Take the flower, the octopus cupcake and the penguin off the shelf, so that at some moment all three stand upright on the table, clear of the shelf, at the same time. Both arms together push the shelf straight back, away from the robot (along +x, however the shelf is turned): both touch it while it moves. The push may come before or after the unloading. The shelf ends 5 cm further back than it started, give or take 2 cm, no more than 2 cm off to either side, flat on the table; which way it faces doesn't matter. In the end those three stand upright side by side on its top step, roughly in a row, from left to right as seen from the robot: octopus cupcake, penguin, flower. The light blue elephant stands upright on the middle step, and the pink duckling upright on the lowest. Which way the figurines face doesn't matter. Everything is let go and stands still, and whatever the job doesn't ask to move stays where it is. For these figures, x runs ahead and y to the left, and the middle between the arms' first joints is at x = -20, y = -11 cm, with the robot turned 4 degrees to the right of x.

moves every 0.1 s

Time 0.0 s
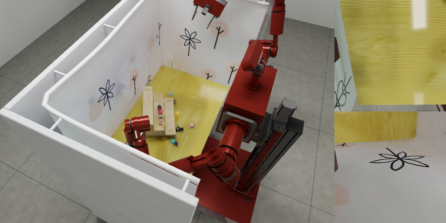C553 R551704563474596511414472542094e637643547 L464781385501600499545500589095e483755349

R498501498e500500500
R492502489497498502500e498500499
R487504478495496503500e497499498
R481507467493494504500e495499497
R476509458491493505500e493499497
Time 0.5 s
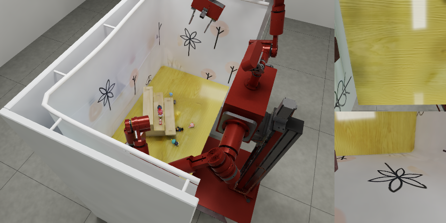C553 R546707554470595503413471540094e636642546 L464781385501600499545500589095e483755349

R473510449488493506500e492499496
R472510440486492507500e491499494
R473509433484492507500e490499494
R473508427482494507500e488499494
R474506424481496507500e487500493
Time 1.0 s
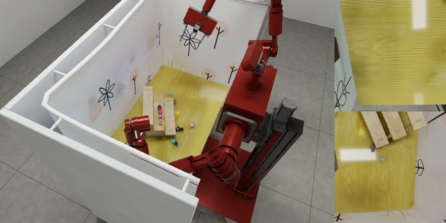C553 R532713520460587473412471536094e630642543 L464781385501600499545500589095e483755349

R476503422479497507500e486500492
R478501424478499506500e486500492
R479500429478503505500e485501491
R480499434478506504500e485501491
R481499442478508503500e484501491
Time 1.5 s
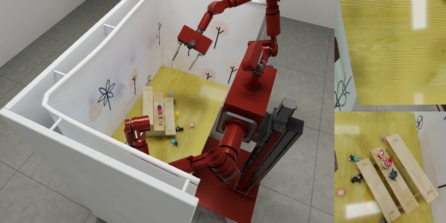C553 R520714483450566444416479550094e622642539 L464781385501600499545500589095e483755349

R481501452480511501500e483502490
R481506463482515498500e483502490
R482511473483517497500e483503490
R483517484486519496500e484503490
R486525495489521494500e484504490
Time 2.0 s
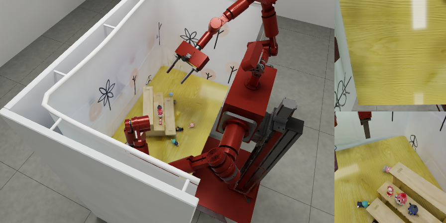C553 R511721468435551443434500575094e613644534 L464781385501600499545500589095e483755349

R491531503492522493500e485504490
R497537512495523491500e486504490
R503541518498522490500e487504490
R508544523501521490500e487505491
R515544527503520489500e488505491
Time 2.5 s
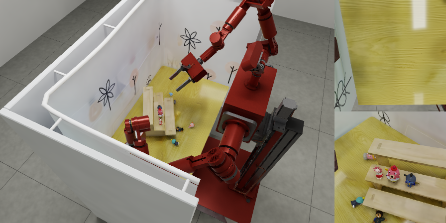C553 R513742477426560469470512595094e606646529 L464781385501600499545500589095e483755349

R520542529504518489500e489504492
R523539529505517490500e490504493
R526535528506515490500e491504493
R526529526506512491500e493503494
R523523524506510492500e494503495
